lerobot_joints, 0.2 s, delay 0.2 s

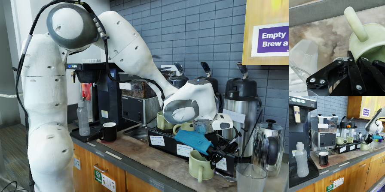R joints -20 2 -16 -139 14 155 -32, 450 -319 97, 27 -7 -96, 28 96 0, 8. Camera -215 -558 498, 74 64 -19, 65 -76 -2
{"j1.pos": -20.5, "j2.pos": 1.7, "j3.pos": -15.6, "j4.pos": -138.8, "j5.pos": 14.0, "j6.pos": 155.1, "j7.pos": -32.1, "grip.pos": 9}

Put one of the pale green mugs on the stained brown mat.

{"j1.pos": -20.3, "j2.pos": 4.3, "j3.pos": -15.1, "j4.pos": -138.8, "j5.pos": 16.7, "j6.pos": 158.4, "j7.pos": -33.8, "grip.pos": 0}
